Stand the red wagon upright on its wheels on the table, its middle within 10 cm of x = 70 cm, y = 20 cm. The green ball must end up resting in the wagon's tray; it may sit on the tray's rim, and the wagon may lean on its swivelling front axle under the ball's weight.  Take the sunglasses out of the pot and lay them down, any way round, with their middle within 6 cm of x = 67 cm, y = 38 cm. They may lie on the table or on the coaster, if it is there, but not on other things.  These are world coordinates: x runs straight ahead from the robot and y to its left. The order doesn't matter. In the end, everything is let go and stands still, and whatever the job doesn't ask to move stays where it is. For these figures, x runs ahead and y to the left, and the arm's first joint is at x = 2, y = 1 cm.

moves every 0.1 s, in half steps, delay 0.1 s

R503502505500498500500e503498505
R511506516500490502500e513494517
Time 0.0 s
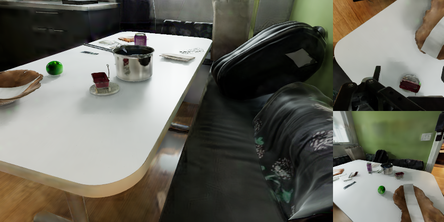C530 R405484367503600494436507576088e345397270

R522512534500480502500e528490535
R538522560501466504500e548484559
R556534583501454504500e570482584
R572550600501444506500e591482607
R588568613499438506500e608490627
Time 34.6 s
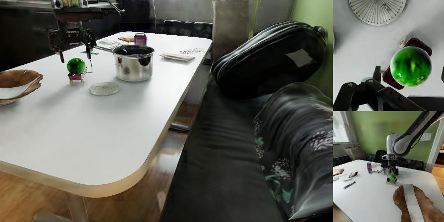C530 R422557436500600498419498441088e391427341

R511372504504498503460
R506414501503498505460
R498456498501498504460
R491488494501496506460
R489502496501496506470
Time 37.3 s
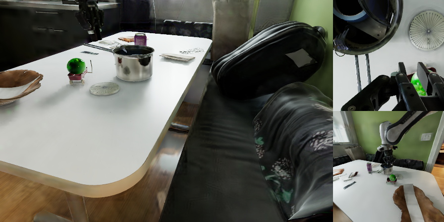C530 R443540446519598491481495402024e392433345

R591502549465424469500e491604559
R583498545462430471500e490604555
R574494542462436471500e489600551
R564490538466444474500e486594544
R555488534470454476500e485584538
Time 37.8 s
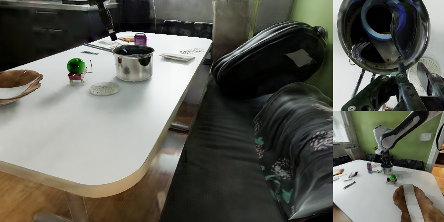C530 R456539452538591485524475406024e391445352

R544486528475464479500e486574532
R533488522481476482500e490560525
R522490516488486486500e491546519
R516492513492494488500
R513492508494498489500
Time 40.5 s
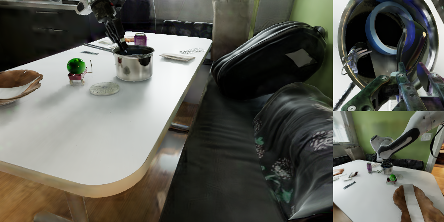C530 R463549453550584478544454423024e390461358

R513522517502488502500
R513522517502490502500
R513522517504492503500
R511518516504492503500
R511518516504492503500
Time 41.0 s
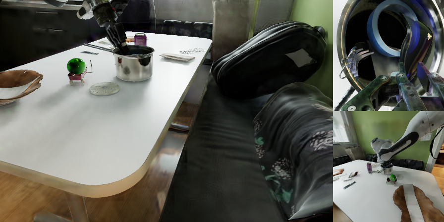C530 R464552452550584478546453425024e391463358

R511520516504492503500
R509518516504492503500
R509518516504492503500
R507514516502492502500
R507508518502492502500
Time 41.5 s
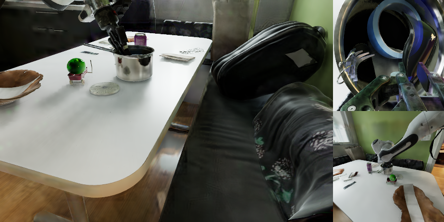C530 R465555452550584479546453425024e391465358

R505506517502492502500
R505506515502492502500
R504506513502494502500
R504506513502494502500
R502504511
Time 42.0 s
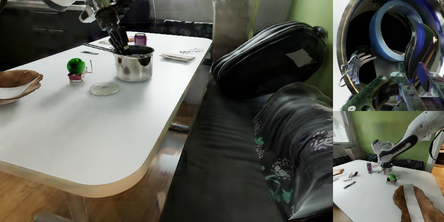C530 R466555453550584480548453426024e391467358

R501504508
R499502504
hold
hold
hold
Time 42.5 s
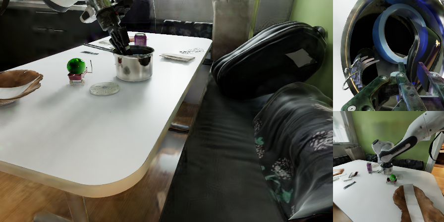C530 R466556455550584481549454426024e392468358

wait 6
R498500498500500500476
R498500498500500500476
R498500498500502500479
R499500496500502500490
R501500494500502500494
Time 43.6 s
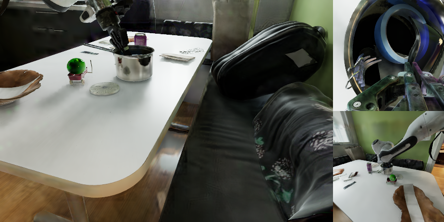C530 R466556455550585482550455426006e392468358

R501500494500502500495
R501500494500502500495
R501500494
R499500494
R499500494
R499500496
R499500496
R499500496
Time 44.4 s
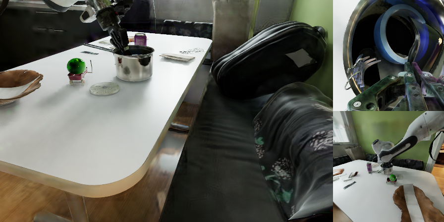C530 R466556455550585482549455426006e392467358

R499500496
hold
hold
hold
hold
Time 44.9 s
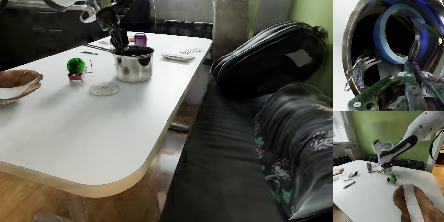C530 R466556454550585481549455426006e392466358

hold
R500488500
R500476502
R500462502
R500452502
R497442504
R497438504
R497432506
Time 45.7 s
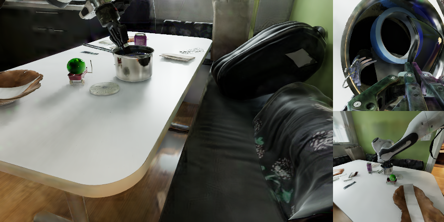C530 R466552454550585481549455425005e392464357

R497426508
R495414507
R492406509
R490400508
R490398510
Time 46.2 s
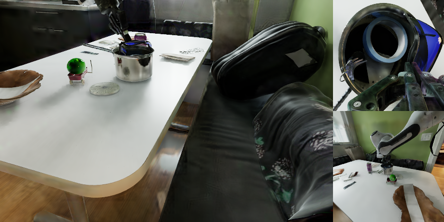C530 R466539455551584481547455424005e391458357

R490392512
R489388516
R491416517
R493446515
R496474513
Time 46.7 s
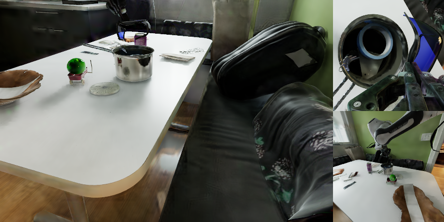C530 R465522455551584481547454425006e390453356

R498488512
R498490512
R498490512
R500490514
R503488517
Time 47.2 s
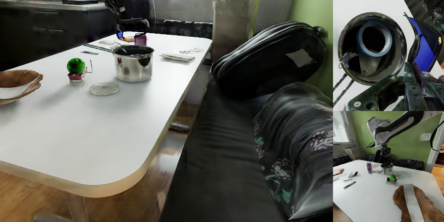C530 R464522455550584480549453426006e389453356

R505484515
R506482513
R505486509
R501490504
R500496502
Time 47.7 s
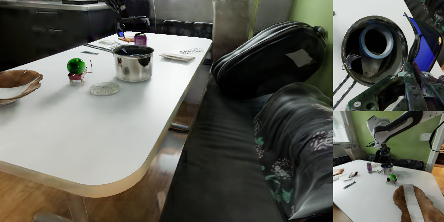C530 R465520457550585481549454426006e390455356

hold
hold
hold
hold
hold
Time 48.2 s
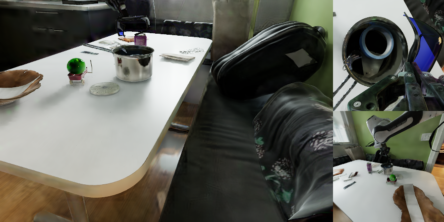C530 R465520457550585481549455426006e389455356

hold
R471500503509508497495
R442500506517516497495
R415500509525524494495
R397496506530528493495
R407492498527526495495
R408490490527526495495
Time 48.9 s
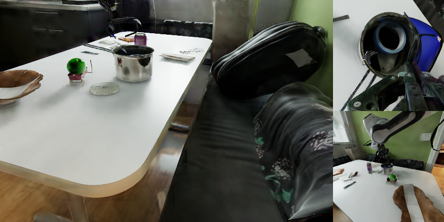C530 R452522462550586487538464415006e385448356

R411492486527528495495
R424494484525524494495
R419494486527526495495
R415494487530526493495
R425492487528524493495
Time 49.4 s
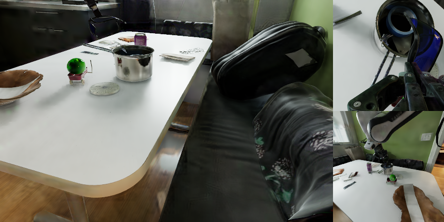C530 R437521463549587492525477406006e379439353

R423492486528526491495
R423490486530526489495
R433490488528524489495
R431490488528524489495
R427490489530526489495
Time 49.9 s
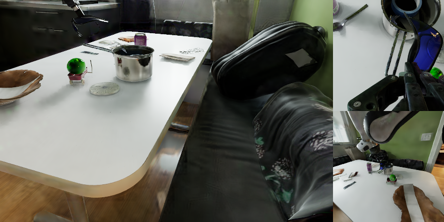C530 R420522465550586497509492401005e373432351

R437490491528524489495
R432492492528524489495
R428494495530524489495
R432494496528522491495
R427502497532524489495
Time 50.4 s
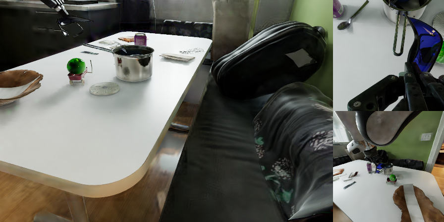C530 R405522466553585502493507400005e366429350

R427508497536528490495
R448506495530522489495
R454516496532524489495
R458526497536528490495
R464542500541532489495
